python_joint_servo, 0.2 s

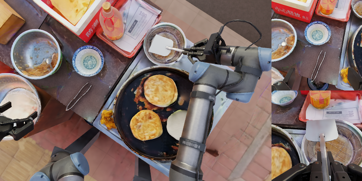R joints -88 -136 -57 -73 135 281, 800 -175 199, 3 71 -70, 99 -12 -8, 12. L joints -46 -54 -110 -85 70 40, 375 309 427, 47 -2 -88, 0 -100 2, 88. Camera 557 -31 953, -1 2 -100, 33 -94 -2
right.servo_j([-1.543, -2.374, -0.996, -1.276, 2.359, 4.902])
right.gripper.move(0.012)
left.servo_j([-0.795, -0.947, -1.925, -1.487, 1.221, 0.703])
left.gripper.move(0.088)

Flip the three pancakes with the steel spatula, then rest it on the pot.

right.servo_j([-1.560, -2.540, -0.836, -1.323, 2.447, 4.788])
right.gripper.move(0.000)
